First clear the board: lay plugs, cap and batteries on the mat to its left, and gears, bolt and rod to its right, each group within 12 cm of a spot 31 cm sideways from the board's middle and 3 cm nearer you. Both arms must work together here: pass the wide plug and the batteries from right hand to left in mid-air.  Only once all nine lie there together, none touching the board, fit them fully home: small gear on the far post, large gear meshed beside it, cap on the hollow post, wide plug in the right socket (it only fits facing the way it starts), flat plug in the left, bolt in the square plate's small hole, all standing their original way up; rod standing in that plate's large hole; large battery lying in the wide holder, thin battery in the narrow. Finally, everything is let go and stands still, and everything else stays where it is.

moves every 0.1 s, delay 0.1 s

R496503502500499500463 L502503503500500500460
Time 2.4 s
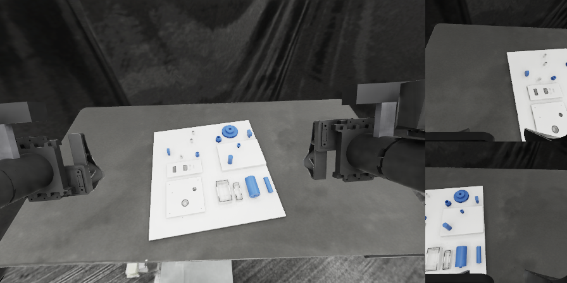C553 R553585300496568573600499507074 L433585292496569572600498507075

R493506504500498500463 L504506507500499500460
R483514510500496500476 L510515516499499500470
R474522514499494500500 L516524524498498500492
R468533518497493499509 L520535530496497500508
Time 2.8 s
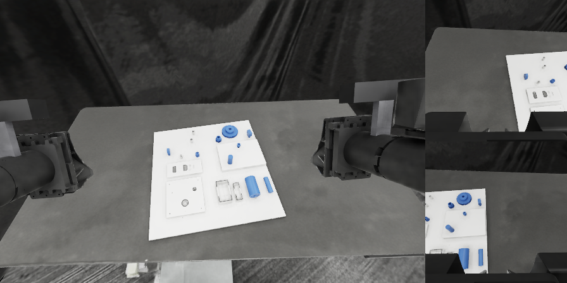C553 R549583302492565576599499512039 L435585295497567574600498506033

R468543520494493499500 L519541533496495500500
R470547520494494499500 L517542532496494500500
R481537514495498499500 L510533522497494500500
R480534514496498499500 L511534521497494500500
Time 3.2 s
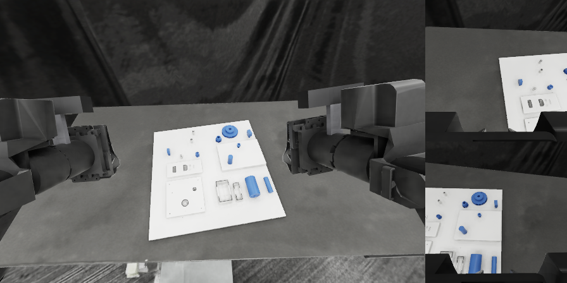C553 R538593307485567573598499522036 L442593305496568573600498507031

R477534516497497499500 L513535523497494500500
R471540518496495499500 L518542528496494501500
R477538513495496499500 L514538522495495501500
R478539513495496498500 L514534524496495500500
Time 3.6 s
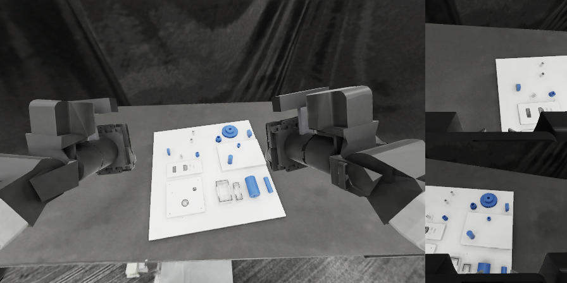C553 R530598312481567572596499527036 L447603312494571571600499509031

R476539514496496498500 L514527528499495500500
R471543516496494498500 L518528535500495500500
R477538512496496498500 L516527526499496500500
R479534512497496499500 L515530523498495501500
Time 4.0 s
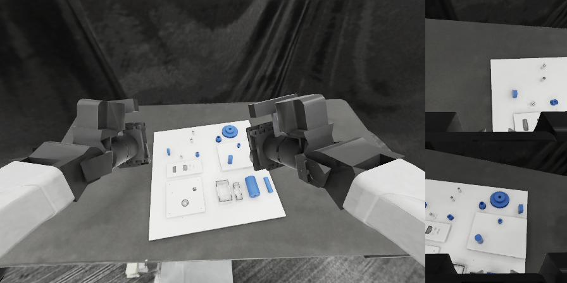C553 R523607316477569569594499533036 L452609320493571570599499511031

R481530512498496499500 L513529522498495501500
R480530513498496499500 L513528524499495501500
R480529511498496499500 L513529520498496500500
R486521508498497499500 L508523511498496501500
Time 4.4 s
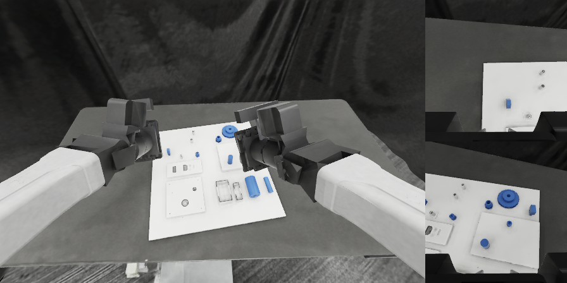C553 R518613319475570567593499536036 L455614327491571570599499514031

R489516507 L506521509498497501500
R490514507499497499500 L506520509498497501500
R490516506499497499500 L507521510498497501500
R490519504498497499500 L507523508497497501500
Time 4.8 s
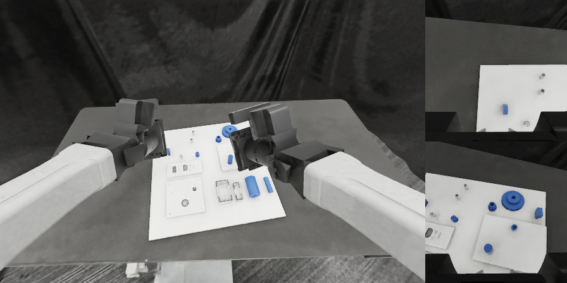C553 R515614321474568568593499537036 L457616331490570571599499516031

R492520502497497498500 L506523505497498501500
R492520502497497498500 L505522504497498501500
R492520502497497498500 L505522505497498501500
R491519502498497498500 L506521505497498501500
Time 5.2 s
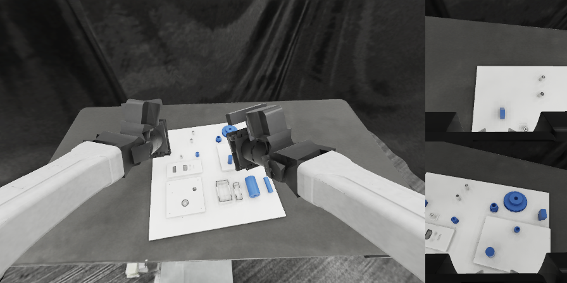C553 R514616322474569568593499537036 L458618332489570570599499516031

R493516501498497498500 L505520504497498501500
R494514501498497498500 L504519501497498501500
R496514500498498498500 L502518500497498501500
R496514500497498498500 L502517499497498501500
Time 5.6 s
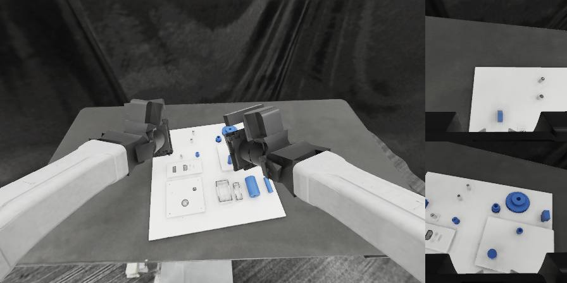C553 R513617322473568568592499538036 L459619333489570570599499516031

R496515500497498498500 L502517499496498501500
R497515499497498498500 L502517499496499501500
R498514498497498498500 L502516498496499501500
R499509497 L501511497
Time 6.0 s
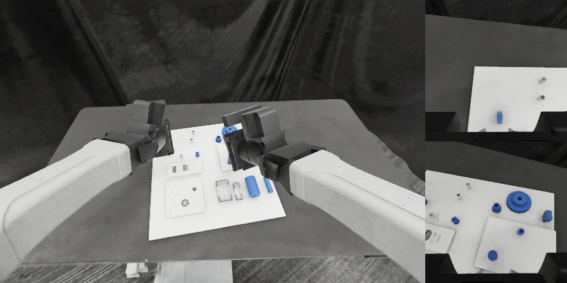C553 R513619322473570566592498539036 L459622334488571569599500517031

R499504498 L500505497
R499502498 L499502497
R500502498 L499501498
R500502499 L499501498
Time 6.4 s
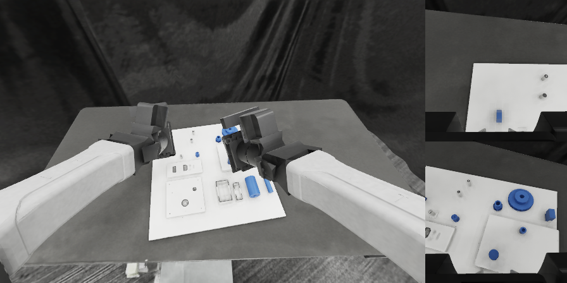C553 R512620322473570566592497540036 L460623333487572569598500518031

R500502499 L499501498
R500502499 L499501498
R500502499 L499501498
L499501498
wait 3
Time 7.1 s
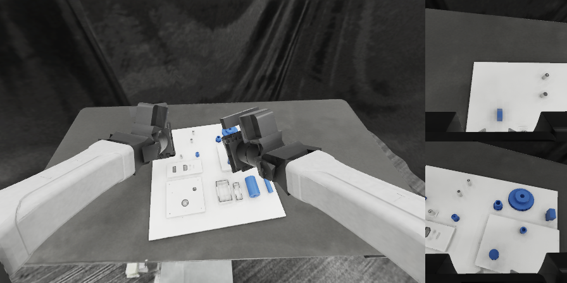C553 R512620322473570566592498540036 L459623333487572568598500518031

R499502501 L500501502
R498504502 L500503503
R496507506 L500508508
R493509510 L500512512
R493504511 L500510511
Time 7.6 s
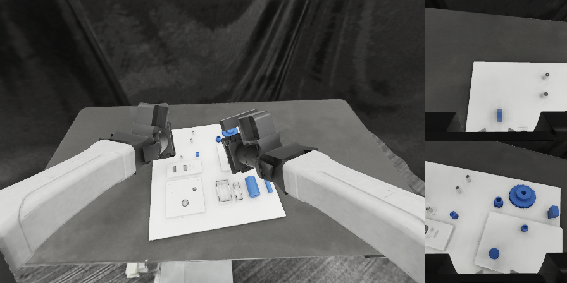C553 R512625322474573563592498540036 L460626334487573567598501518031

R492500513503500502500 L499509511
R492495514505500502500 L500505512503501499500
R492494516505500502500 L500504514503501499500
R492496515504500502500 L501504515504502499500
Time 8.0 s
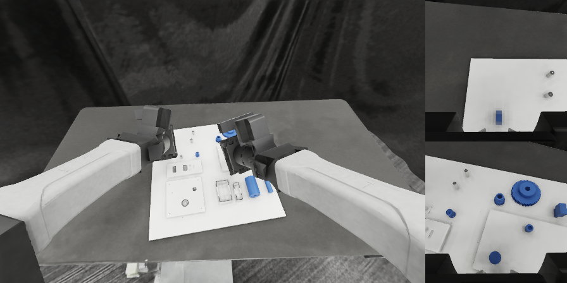C553 R511627324474573563591498540036 L460629335487574565598502518031

R493495512504500502500 L501501514504502499500
R494496511504500502500 L501501514504502499500
R494497511504500502500 L501501515504502499500
R493498512503500502500 L501502516504502499500
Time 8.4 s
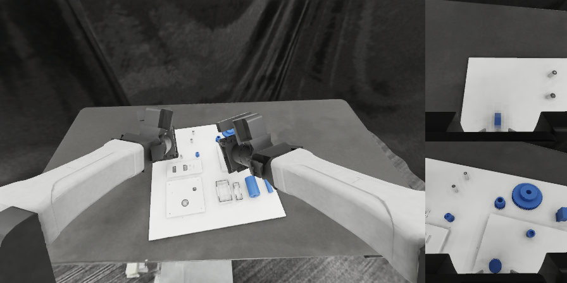C553 R510628326474572564591498540036 L460631336487574565598502518031

R494498510503500501500 L500501514504502499500
R495494509503500501500 L500499512504502499500
R496491508503500502500 L499497511504502499500
R496490508504500502500 L499496511504502499500
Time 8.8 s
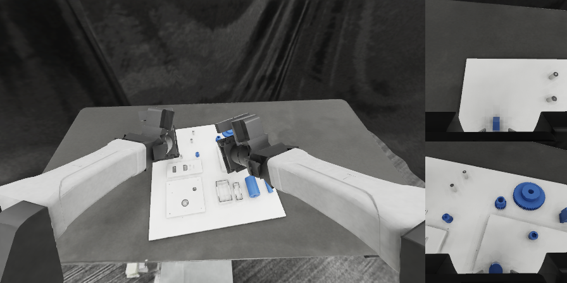C553 R510630326473573564591498541036 L460632337487574565598502518031

R496491507503500502500 L499496510504502499500
R497492506503500501500 L500497509503502499500
R497493505 L501498506502502499500
R498495504 L503500503
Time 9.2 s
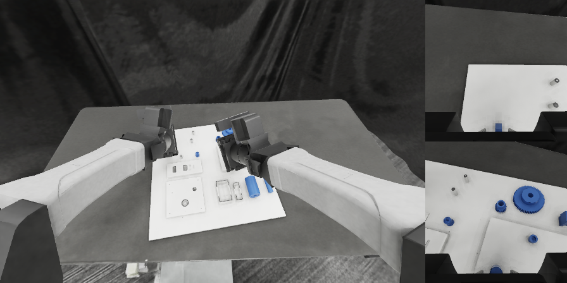C553 R509629328473571565591498541036 L459631339487572568598501518031

R499497502 L503501500
L502501499
L501501498
L501502498
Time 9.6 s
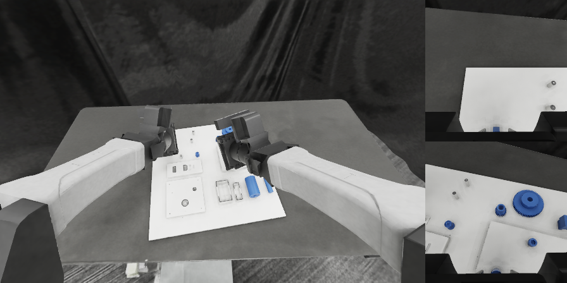C553 R509628328472570565591498541036 L460631340488572569599500516031

L500502498
L500502498
L500501498
L500501498
L500501498
L500501498
R500500500500500500464 L499501498500499500469
R500500500500500500464 L499501498500499500469
R500500500500500500477 L499501498500499500484
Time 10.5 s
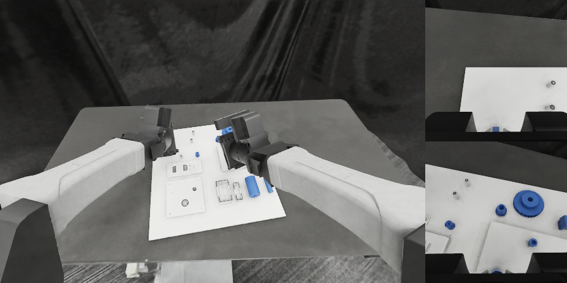C553 R508628328472570565591498541013 L460631340488572569599500516007

R501500500500501500488 L499502498499499500493
R501500500500501500488 L499501499500499500494
R501500500500501500488 L499502498500500500494
L499501498
L499501498
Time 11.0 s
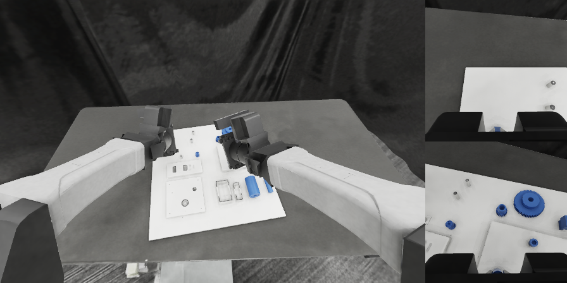C553 R508628328472570565591498541013 L460631340488572569599500516007

L500502498
L500501498
L500501498
L499501497
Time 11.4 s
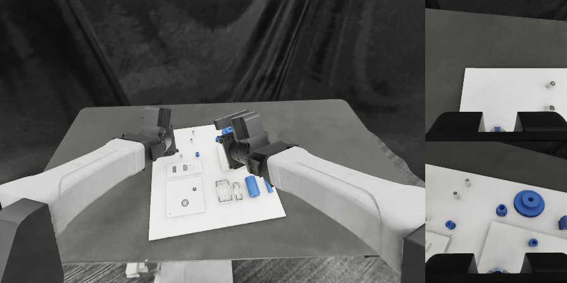C553 R508628328472570565591498541013 L460631340489571569599500516007

L499501497
L499501497
L499501497
L500501497
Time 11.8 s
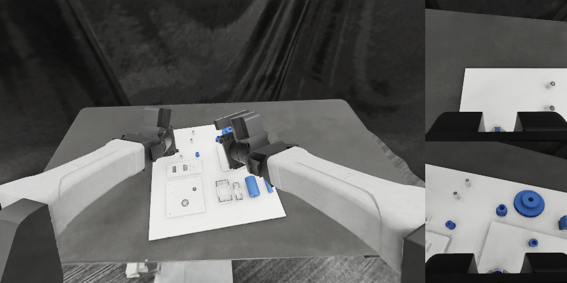C553 R508628328472570565591498541013 L460631340489571570599500516007

L500501497
L499501497
L499501498
R500499500 L499500498
R500498500 L500498497
R500496500 L499492498
R500493500 L499486498
R500489500 L499475498
R500484501 L500464499
R500477501 L498452501
R500470500 L496440504504500499494
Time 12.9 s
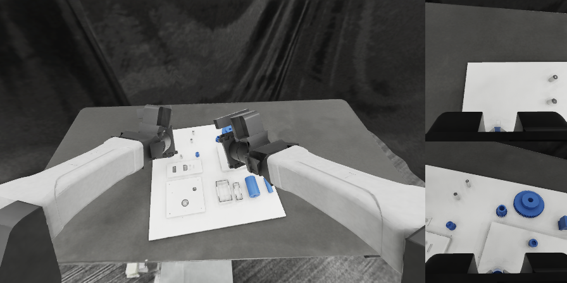C553 R508627328472571565591498541013 L459630336487576564599503516007

R503460501 L489436505507501498494
R505451501 L482436504509501498494
R516448502502503501490 L471448499509502498494
R528451499501505500490 L465460495508503499494
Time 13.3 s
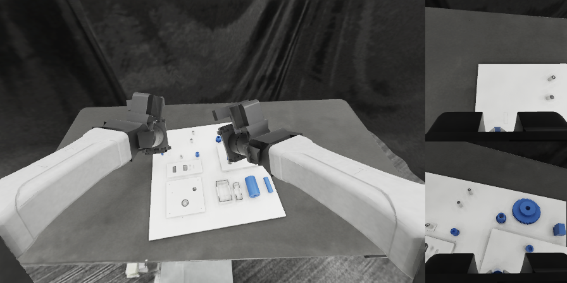C553 R507617331472569566591498541013 L454618334487575564598502517007

R527468494499505499490 L475473496506504499494
R539484494496508498490 L478481497506505500493
R546494495495509498490 L479483499507506500494
R547497495496510498490 L480481498508506499494
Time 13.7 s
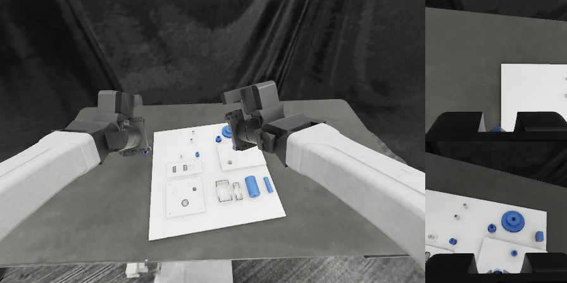C553 R514610333475568569594498535013 L443618328487578561599503517007

R551497496497511499490 L480476503511506499494
R551500495498511499490 L477472508513505499494
R552504494497511499490 L477472508514505500494
R540504494497508499490 L485473512513505500494
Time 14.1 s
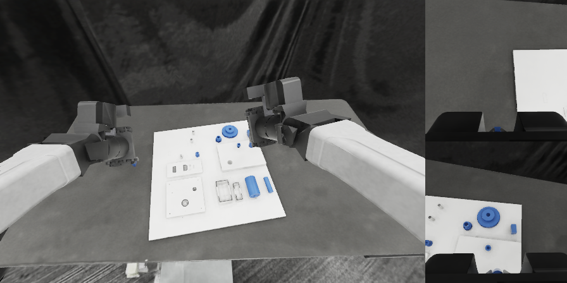C553 R529611335484569570597498524013 L435619322490579561599502515007

R539503496498509499490 L488477513513505500494
R541504497499509500490 L488480514513505500494
R547506498499510500490 L486484512512504501494
R540504498500509500490 L488481514512503501494
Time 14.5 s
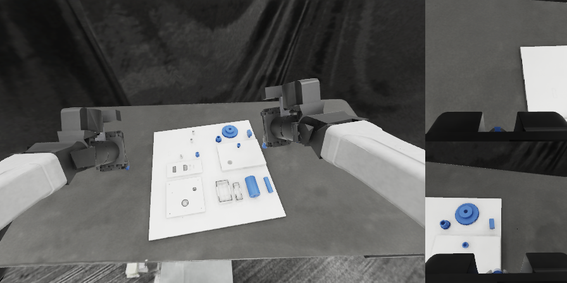C553 R540613336490571570599498515013 L431622319492579561599501513007

R539502501501509500490 L490482517513503501494
R538502502501509500490 L494483518513504501494
R545505503501510500490 L494487517513503501494
R538506501500509500490 L494484518513503501494
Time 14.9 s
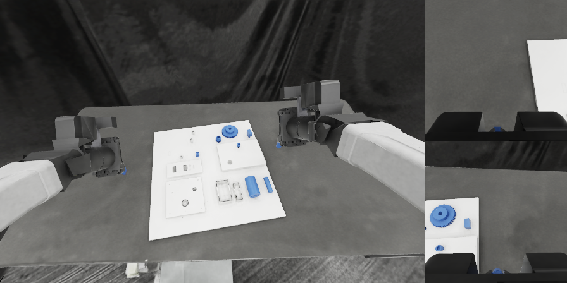C553 R552613338497570571600498506013 L428625317492579561599500512007

R540511501500509500490 L495486520513502501494
R538517501499509500490 L497488523513502501494
R539520502498509500490 L498491523513502502494
R540528501497509500490 L498495522512502502494
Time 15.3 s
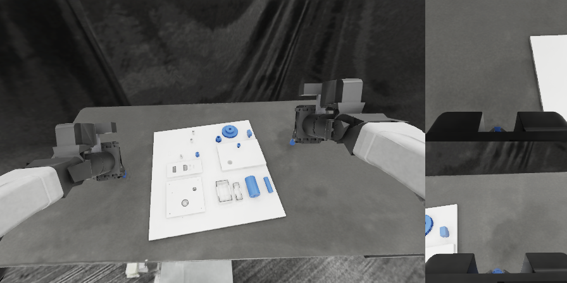C553 R563613340503568573600499497013 L427628317493578563599500512007

R535532500496508500490 L498498521511502501494
R527531499497506500490 L498498521510502501494
R519530498497504500490 L498499522509502501494
R514529497497503500490 L498500521508501501494
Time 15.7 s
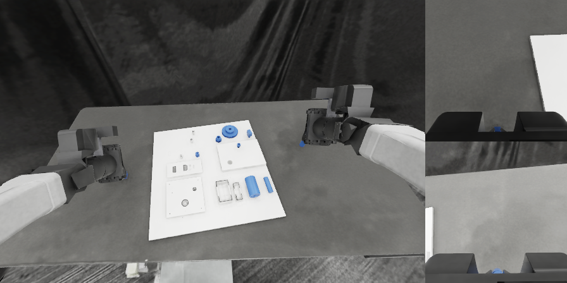C553 R571620342508569572600499491013 L427630318493576565599500511007

R512527496497503500490 L498501519507501501494
R510525495497503500490 L498501517507501501494
R509524495497502500490 L498499518507501501494
R509523495498502500490 L498499518507501501494
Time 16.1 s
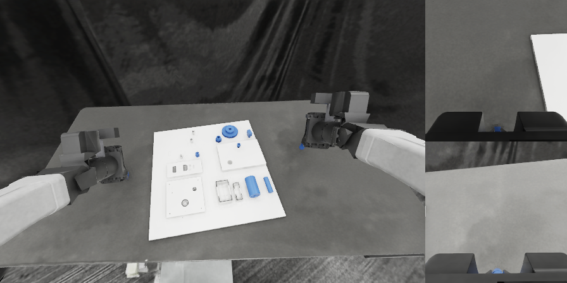C553 R572623342508569572600499490013 L427632318493576565599500511007

R509524494497502500490 L498498518507501501494
R509522494497502500490 L498498517507501501494
R509521494497502500490 L498499517506501501494
R508520494497502500490 L498500516506501501494
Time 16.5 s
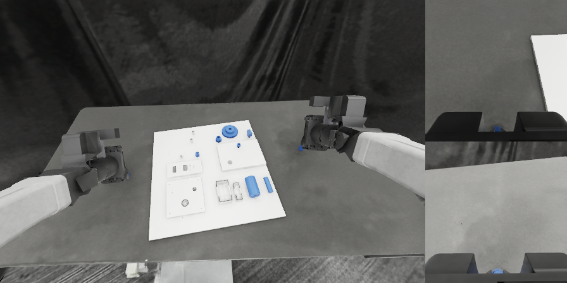C553 R572625343508568573599499490013 L427632319493575566599500511007

R508519493497502500490 L498500515505501501494
R508518493496502500490 L498500514505501501494
R508517493496502500490 L498500514505501501494
R508516493496502500490 L498500514504501501494
